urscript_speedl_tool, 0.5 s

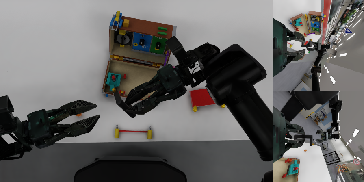R -10 662 70, -85 23 -48, -31 50 80, 18. L -99 630 52, 93 17 31, 36 -50 -79, 33. Camera 843, 2 98 17, 100 -2 0

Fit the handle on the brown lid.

speedl(in_tool([0.017, 0.003, 0.026, 0.05, 0.06, -0.02]), a=5) # right
rq_move(255) # right
speedl(in_tool([0.000, 0.000, 0.000, 0.00, 0.00, 0.00]), a=5) # left
rq_move(163) # left
